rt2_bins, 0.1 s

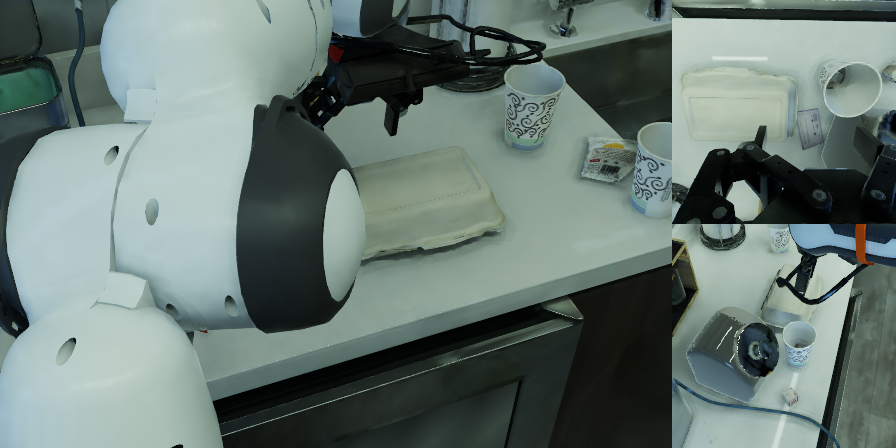R 612 -314 214, 11 2 -99, -6 100 1, 88. Camera -193 -38 859, 70 -22 -68, -30 -95 0

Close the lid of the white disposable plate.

0 128 128 128 128 128 128 0
